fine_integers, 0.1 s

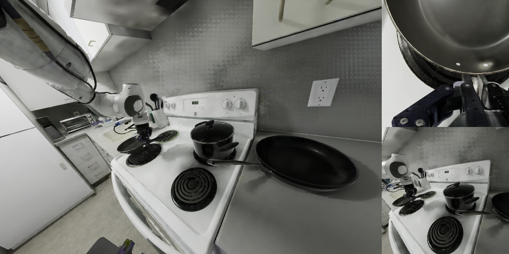R 552 250 93, -1 21 -98, 100 5 0, 11. Camera 160 -277 401, 81 42 -41, 36 -91 -21
55243,24998,9276,-20508,-21652,-2242,1120

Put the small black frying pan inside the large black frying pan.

54308,24723,10007,-20443,-21534,-2310,4
